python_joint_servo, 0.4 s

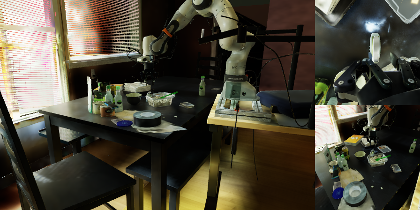R joints -35 35 24 -111 -24 141 -96, 602 -131 126, -1 -2 -100, -98 -19 1, 47. Camera 9 1421 427, 31 -91 -27, -95 -32 0
arm.servo_j([-0.618, 0.613, 0.418, -1.941, -0.419, 2.464, -1.679])
arm.gripper.move(0.047)

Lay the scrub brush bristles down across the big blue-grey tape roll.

arm.servo_j([-0.627, 0.605, 0.428, -1.963, -0.409, 2.480, -1.685])
arm.gripper.move(0.046)
